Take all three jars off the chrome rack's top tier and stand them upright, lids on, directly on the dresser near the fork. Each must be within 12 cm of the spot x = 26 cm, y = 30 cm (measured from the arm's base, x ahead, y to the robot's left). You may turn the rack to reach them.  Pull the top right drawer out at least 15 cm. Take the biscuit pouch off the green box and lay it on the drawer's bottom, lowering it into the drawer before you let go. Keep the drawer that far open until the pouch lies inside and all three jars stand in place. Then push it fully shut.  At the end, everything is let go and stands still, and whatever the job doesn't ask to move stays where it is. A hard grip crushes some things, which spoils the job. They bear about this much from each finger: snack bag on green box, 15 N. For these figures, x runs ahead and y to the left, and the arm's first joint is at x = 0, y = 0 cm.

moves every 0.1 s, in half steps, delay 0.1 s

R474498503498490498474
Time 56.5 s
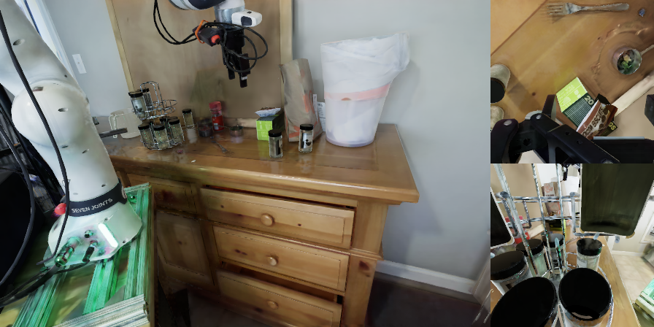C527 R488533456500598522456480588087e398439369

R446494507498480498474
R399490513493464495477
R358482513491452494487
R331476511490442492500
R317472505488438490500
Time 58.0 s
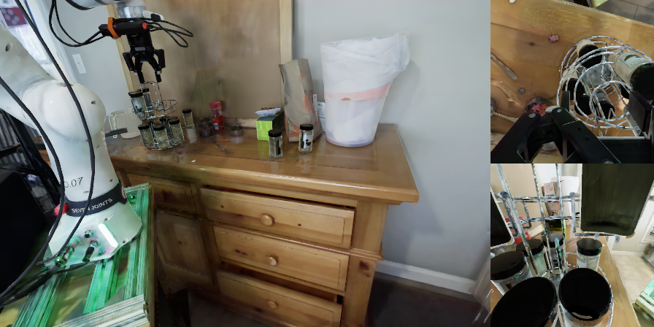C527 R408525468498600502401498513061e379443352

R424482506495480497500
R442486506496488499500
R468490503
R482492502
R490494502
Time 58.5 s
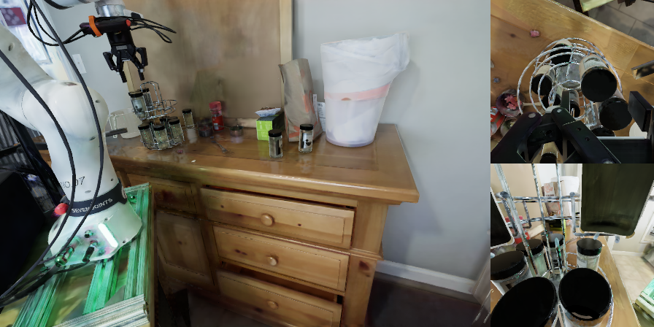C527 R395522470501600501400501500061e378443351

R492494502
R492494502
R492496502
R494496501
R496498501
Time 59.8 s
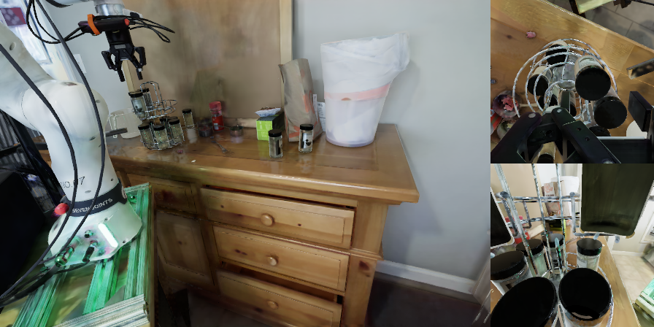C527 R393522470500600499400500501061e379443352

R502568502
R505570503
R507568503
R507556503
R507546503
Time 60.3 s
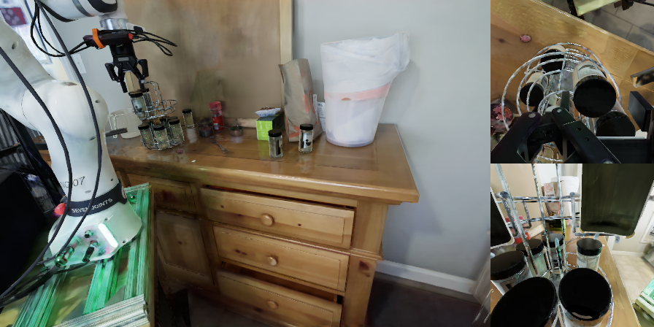C527 R392532469499600497400499501061e379442354

R507530503505500497500
R507518503505500497500
R505512503505500497500
R505508503
R507508503
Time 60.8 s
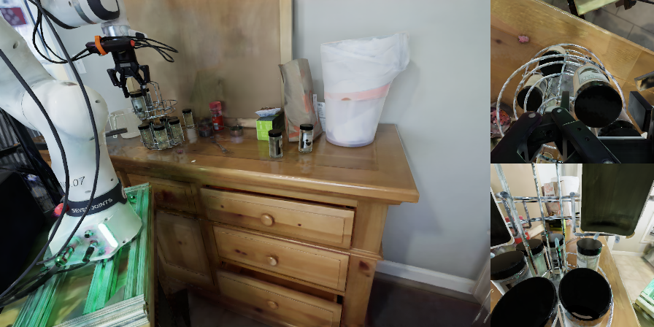C527 R393536469499600498400499501061e380442355

R507508503
R506506501
R504504497
hold
R502498498
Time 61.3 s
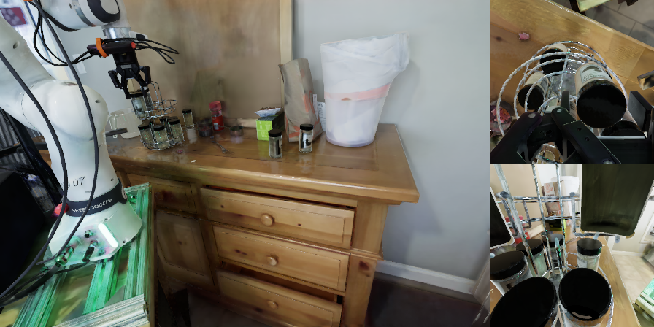C527 R393537470500600499400500501061e380442355

R502496498
R502496498
hold
hold
hold
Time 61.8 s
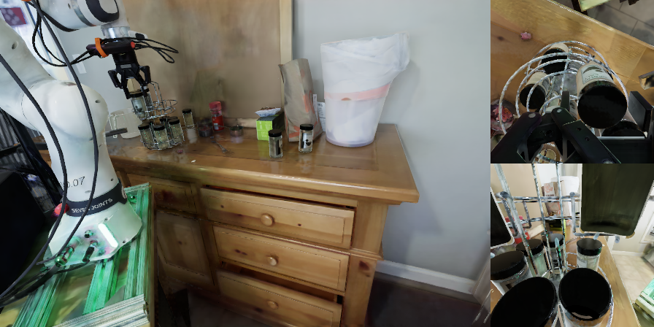C527 R393537470501600500400501501061e379442354

hold
hold
R498500500500500502460
R498500500500500502460
R498500500500500502460
R500500500500500500460
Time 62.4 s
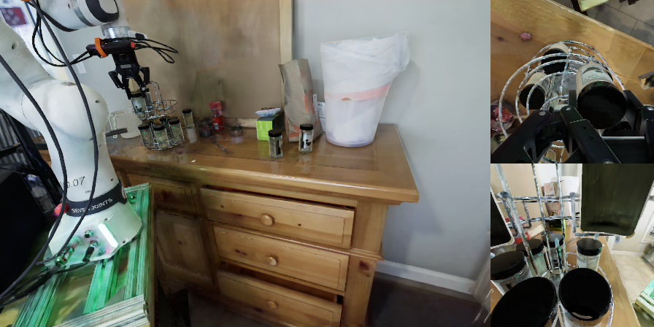C527 R393537470501600500400501501046e379442354

R500500500500500500460
R500500500500500500460
R500500500500500500460
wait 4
R500468500
R500436500
R509382496
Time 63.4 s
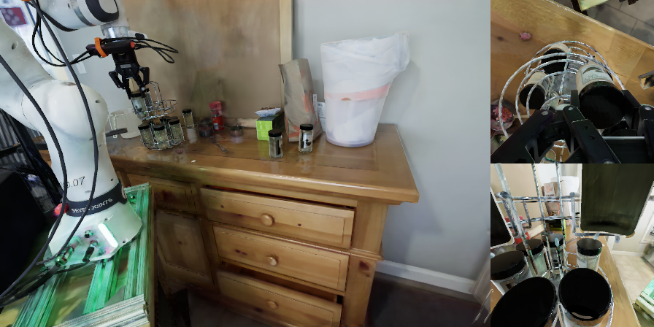C527 R393536470501600500400501501045e379443353

R521338492
R568350476
R612380460
R646464447
R656532443495498497490
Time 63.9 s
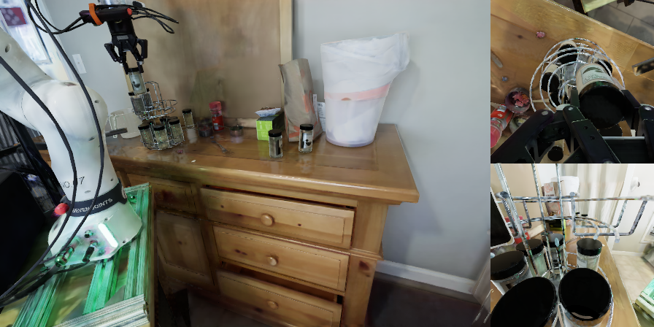C527 R401514467499600502400499502045e377444348

R644594444493498497490
R629630451495498497490
R613650456497498495490
R606658462497496495490
R591660467497496495490
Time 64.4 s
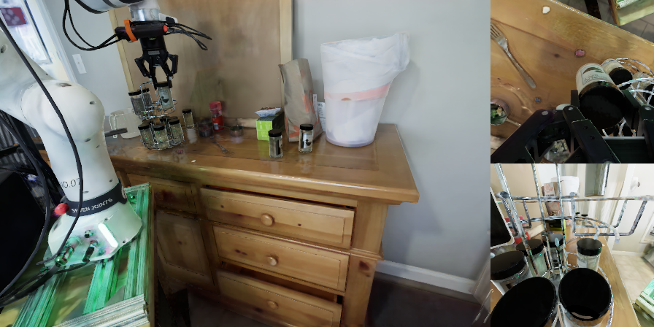C527 R426532458499600501400498503045e379443349

R578662474497496496490
R554650485
R537638492496496499490
R522612499496496499490
R515590503495496497490
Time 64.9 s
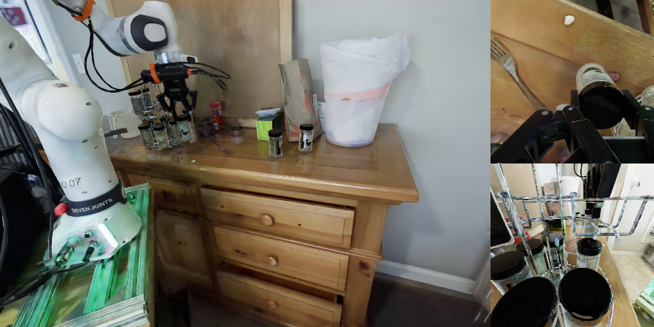C527 R436560453499600501400499503045e385440358

R511564506497494496490
R511544506497496496490
R509532506497496496490
R509524506497496496490
R509518506497496496490
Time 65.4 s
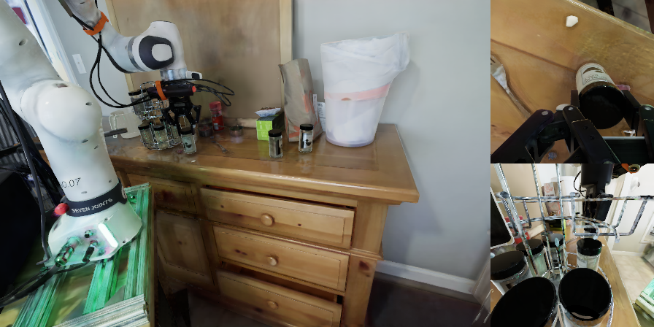C527 R437571453498600501400498503045e391439366

R509512504497496496490
R509508504497496496490
R509506504497496495490
R509504504497496495490
R507504505497496496490
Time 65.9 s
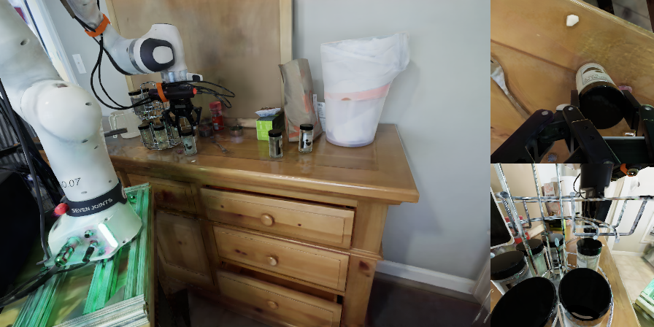C527 R437572453499600501400499502045e392439367

R505504505
R503504505
R503502505
R503502504
hold
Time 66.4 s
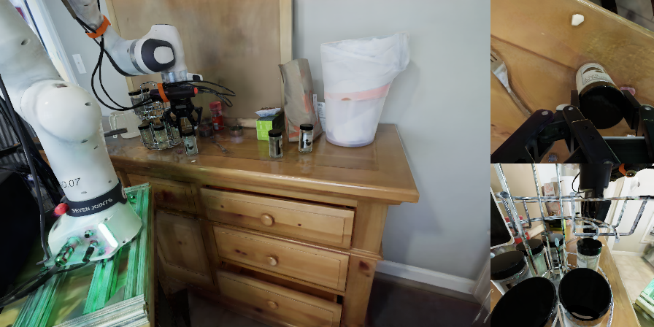C527 R438573453500600500400500500045e393439368

hold
hold
hold
hold
R498502498500500500516
R498502498500500500517
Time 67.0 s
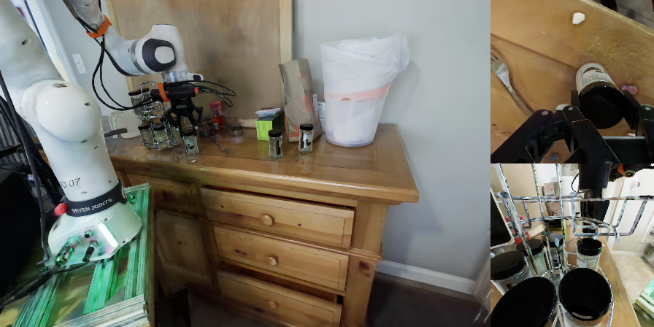C527 R438573454500600500400500501045e393439368

R498502498500500500517
R498500498500500500511
hold
R500496500
R500496500
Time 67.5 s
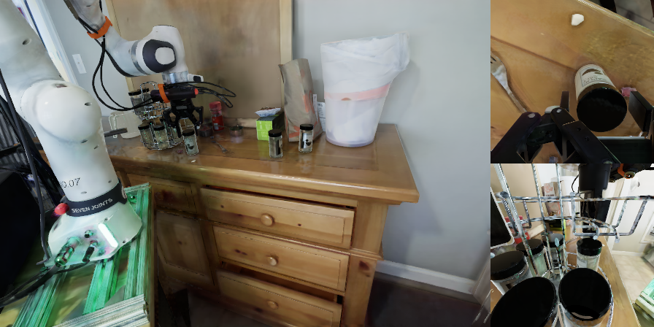C527 R438573453500600500400500501061e393439368

R500496500
R500496500
R500496500
R500496500
R498496500
R498468500
R500442500
R492394500500512500500
R484356499498522500500
R469328506500536502500
R453318512500546502500
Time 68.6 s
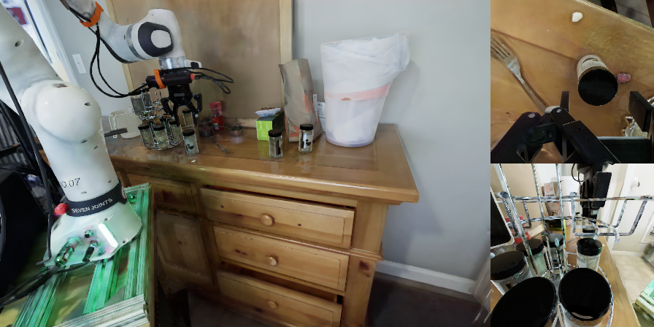C527 R438560455502600499400502508061e387440362

R437320519503554504500
R425326524501556506500
R407346536502558508500
R391362547502558508500
R368412564500558508500
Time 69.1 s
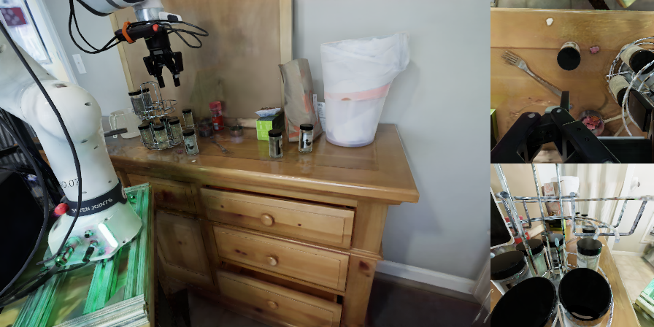C527 R428526459504600500409503541061e376444351

R352452576498558509500
R351494578498556511500
R355518577496552511500
R376524571497540513500
R393520567497530513500
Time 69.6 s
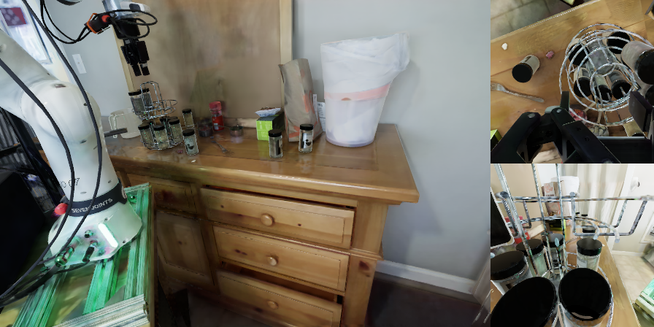C527 R401519471506600501429504570061e373444354

R418512558499518515500
R435506550499510515500
R457502538501504514500
R473500528500502512500
R484498520500500512500
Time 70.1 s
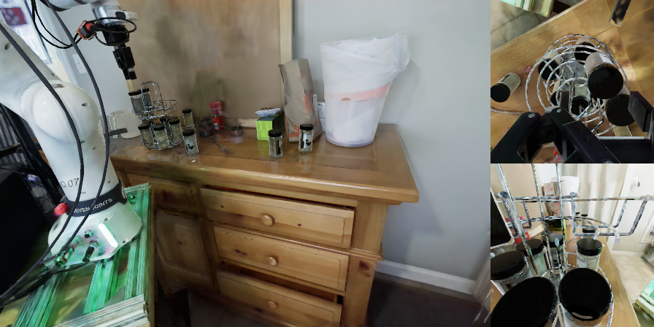C527 R389521478505600500436503577061e374443359

R489498515500500512500
R488500513500500510500
R488500513500500510500
R490500510500500508500
R493500507499498506500
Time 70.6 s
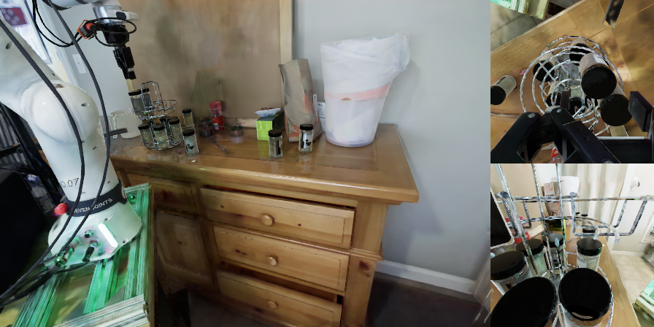C527 R388521479503600500437501578061e375443361

R497500505
hold
hold
hold
R501500496
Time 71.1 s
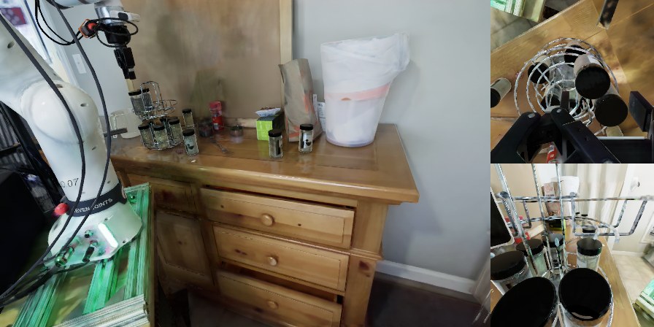C527 R387521481500600500437500578061e376442362

R501500496
R501500496
R501500496
R501500496
R501500496
R501518496
R500536498
R500554498
R500566502
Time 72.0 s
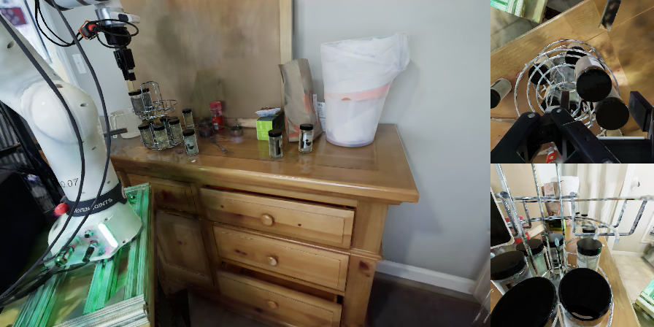C527 R387523480500600499436501577061e376442362

R503570504
R503568505
R501558506
R499548506
R499532506
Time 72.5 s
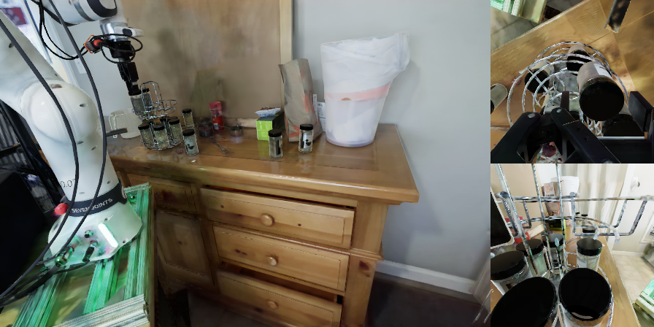C527 R387534480501600499436501577061e376442364

R499520506
R499512506
R497510507
R497508507
R497508505
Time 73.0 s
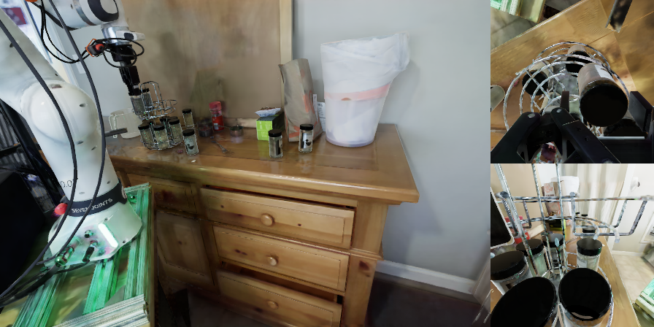C527 R387536480500600499436501577061e377442364

R496506503
R498504500
hold
hold
hold
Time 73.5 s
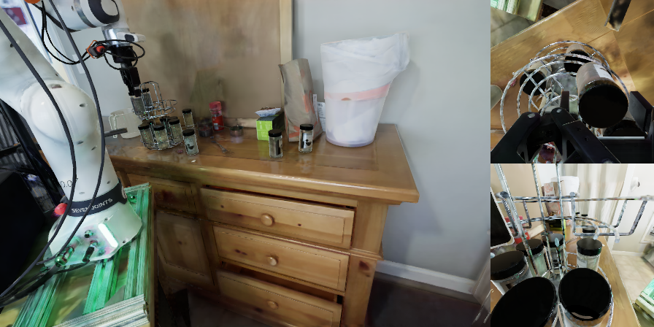C527 R387537480500600500436500577061e377442365

hold
hold
hold
hold
hold
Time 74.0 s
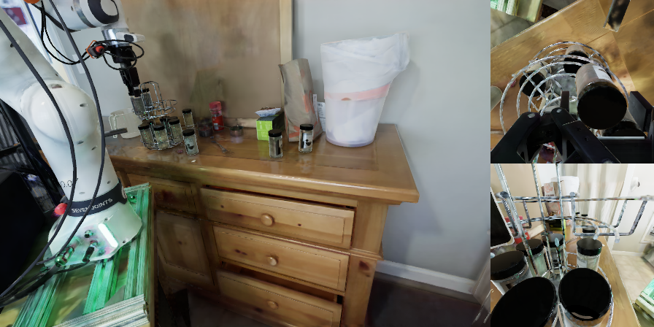C527 R387537480500600500436500577061e377442365

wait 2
R502498500500500500460
R502498500500500500460
R502498500500500500460
R500498500500500500460
R500500500500500500460
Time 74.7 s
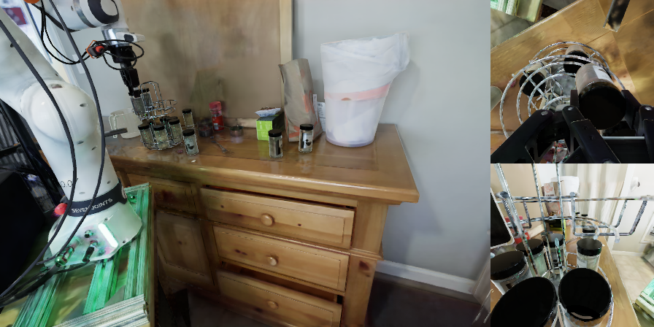C527 R387537480500600500436500577045e377442364

R500500500500500500460
R500500500500500500460
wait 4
R500468500
R500438500
R487392488
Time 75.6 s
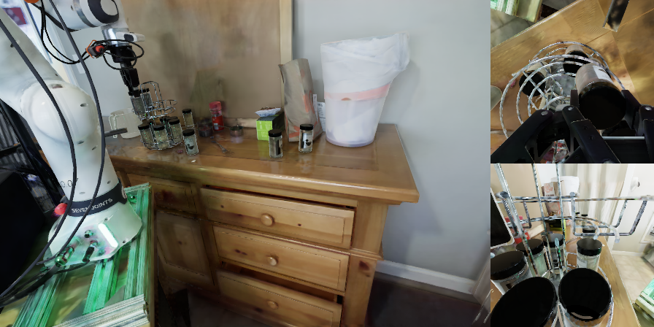C527 R387536481500600500437500577045e377442364

R474354475
R493372428
R515406385
R573454387
R622486407
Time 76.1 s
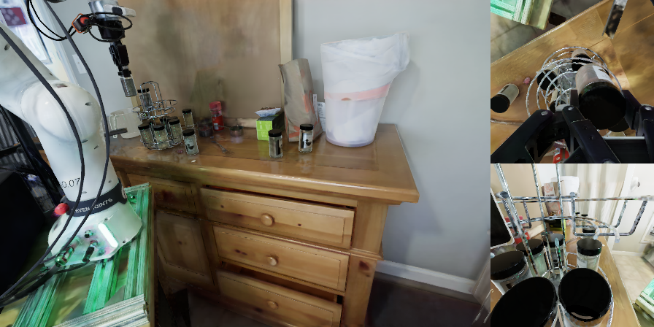C527 R387517473500600500437500578045e374443356

R658510445
R676522472
R681540495
R677556508498494498490
R660586514496494499490
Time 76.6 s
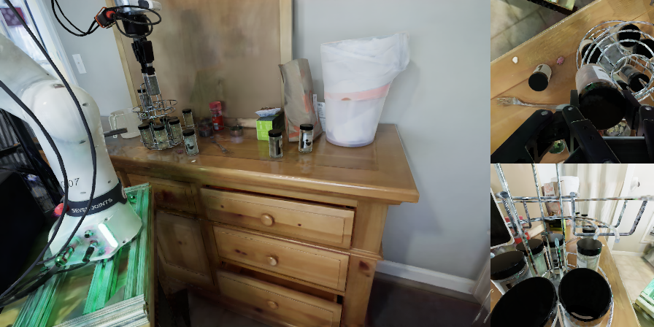C527 R415518465499600502439498579045e373444352

R646608515496494499490
R623632513495494497490
R608646510495492497490
R581654506495492497490
R562654503498492498490
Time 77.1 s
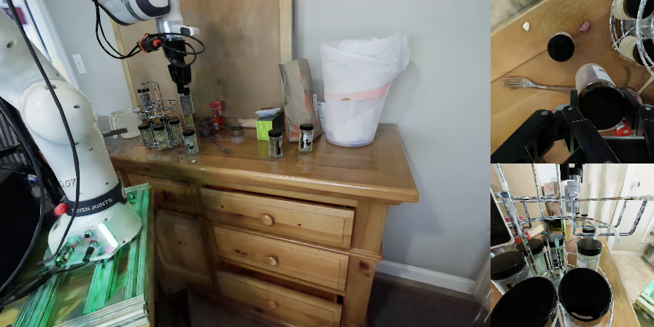C527 R439540467499600501439499579045e385440365

R539640502498492498490
R525626501497492496490
R515598501497492496490
R509578502497494496490
R509552502
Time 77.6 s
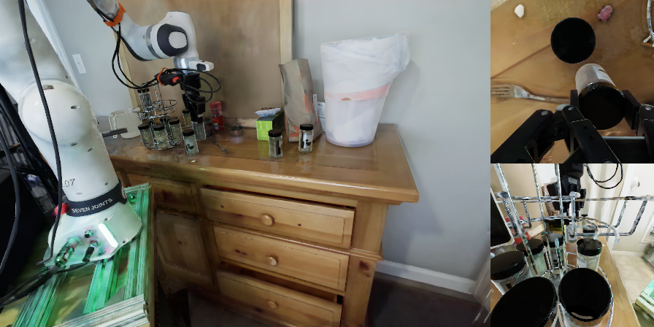C527 R445566467498600500438499578045e398439376

R509534502
R511522502
R510516500
R510510500
R508506498
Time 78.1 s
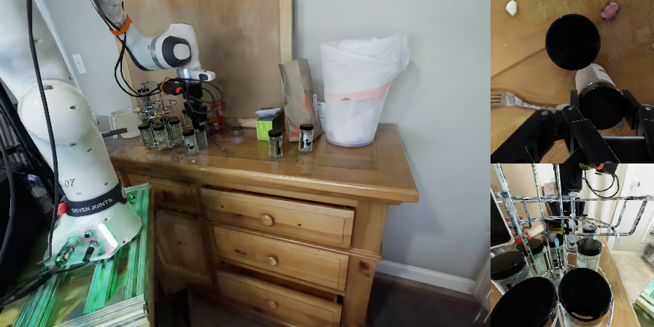C527 R445572468498600500437499578045e403440380

R508502498
R508502498
R508502498
R508502498
R508502498
R505502497
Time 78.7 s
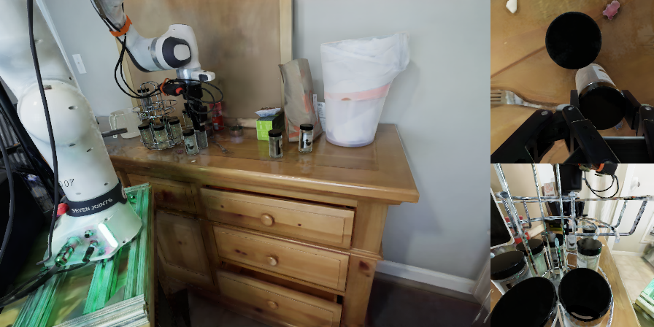C527 R445573468499600500437500578045e403440381

R504502497
hold
hold
hold
R500502498500500500516
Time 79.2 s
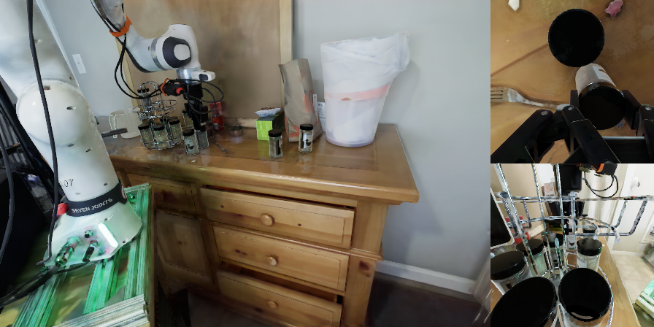C527 R446573468500600500437500577045e403440381

R500502498500500500516
R500502498500500500516
R500500500500500500510
R501496504
R501494504
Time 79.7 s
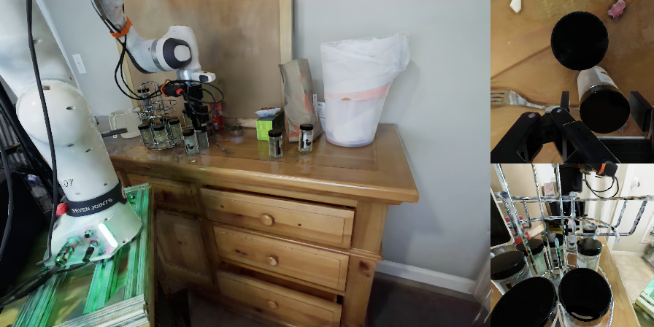C527 R446574467500600499437501577061e403440381

R501494504
R501494504
R501494504
R501496504
R498496502
hold
R498468500
R498440500
R488394500500516500500
